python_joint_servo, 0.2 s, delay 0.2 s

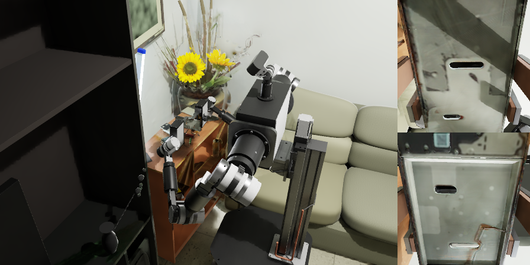R joints 116 -85 -83 -86 95 97 -158, 411 -171 144, 0 100 1, 0 -1 100, 69. L joints -115 -101 145 -91 -68 39 -44, 446 -157 145, 0 -100 -5, -1 -5 100, 69. Camera -254 1393 1252, 31 -77 -56, -93 -37 0
right.servo_j([2.019, -1.480, -1.449, -1.494, 1.658, 1.698, -2.760])
right.gripper.move(0.069)
left.servo_j([-2.015, -1.757, 2.528, -1.589, -1.182, 0.679, -0.760])
left.gripper.move(0.069)

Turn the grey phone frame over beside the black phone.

right.servo_j([2.019, -1.480, -1.449, -1.495, 1.658, 1.698, -2.759])
right.gripper.move(0.061)
left.gripper.move(0.074)
